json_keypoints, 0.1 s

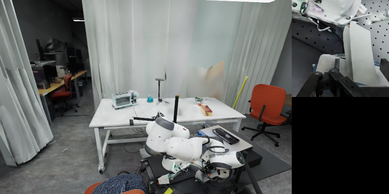R 197 -157 74, -10 61 -79, 89 41 20, 70. Camera -458 -783 926, 28 90 -34, 95 -30 0
{"arm": {"points": [209.0, -230.4, 168.3, 156.5, -176.1, 64.7, 236.9, -138.9, 82.9]}}

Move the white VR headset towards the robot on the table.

{"arm": {"points": [209.4, -230.2, 165.8, 156.9, -175.9, 62.2, 236.6, -138.9, 80.1]}}
